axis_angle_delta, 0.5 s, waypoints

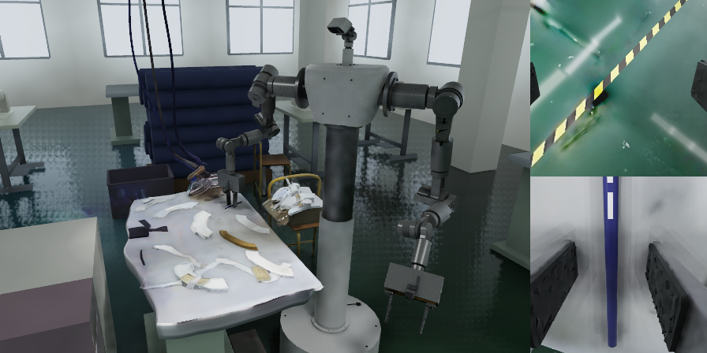R 27 -571 14, 0 1 -100, -24 -97 -1, 41. L 538 419 26, 71 -1 -70, 0 -100 1, 94. Base. Head -50 50. Camera 1617 550 877, -81 -47 -34, -50 87 0

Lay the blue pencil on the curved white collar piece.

right position: -0.1 0.0 -0.2; rotation: 0.70 0.44 -0.56 0.1; gripper: 4.0
left position: 0.0 0.0 0.0; rotation: 0.05 0.88 -0.47 0.1
base: 0.0 0.0 0.0
